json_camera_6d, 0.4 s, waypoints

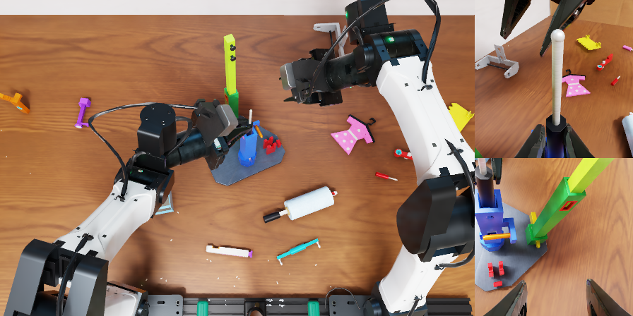R 99 -135 773, -72 12 69, -20 -98 -4, 37. L 14 -59 766, 87 -33 37, 44 85 -29, 12. Camera 909, 0 -33 -94
{"right": {"position": [0.099, -0.135, 0.773], "rotation": [-0.667, 0.160, -0.727, -0.196, -0.980, -0.035], "gripper": 0.037}, "left": {"position": [0.014, -0.059, 0.766], "rotation": [0.219, -0.419, -0.881, 0.444, 0.847, -0.292], "gripper": 0.012}}

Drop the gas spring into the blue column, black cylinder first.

{"right": {"position": [0.099, -0.135, 0.773], "rotation": [-0.668, 0.161, -0.727, -0.198, -0.980, -0.035], "gripper": 0.037}, "left": {"position": [0.014, -0.060, 0.766], "rotation": [0.219, -0.418, -0.882, 0.444, 0.847, -0.291], "gripper": 0.022}}
